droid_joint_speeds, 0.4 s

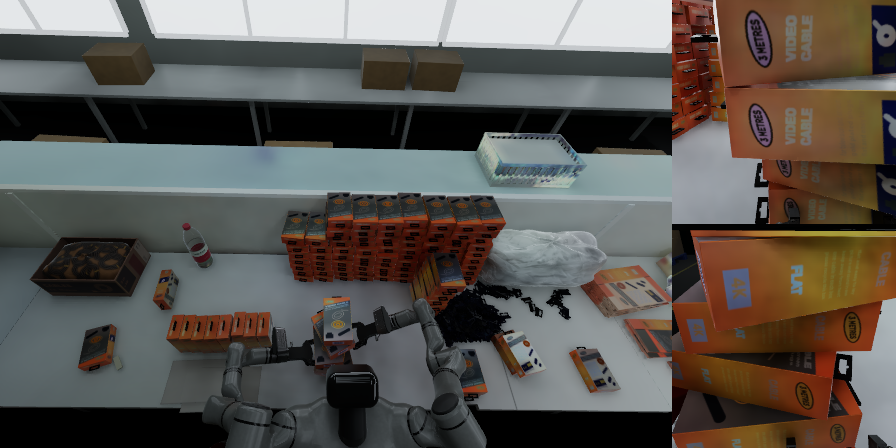R joints 45 107 -82 -30 -97 -84 70, 352 -42 122, -5 81 -59, 100 6 0, 66. L joints -17 -108 90 44 78 81 -67, 300 79 116, 16 -91 -39, -98 -17 0, 66. Camera -101 65 1353, 65 -4 -76, -4 -100 3

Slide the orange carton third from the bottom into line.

[0.06, -0.01, 0.01, 0.15, 0.00, 0.04, -0.09, 0.00, 0.03, -0.02, 0.00, 0.00, 0.00, -0.04, 0.01, 0.00]
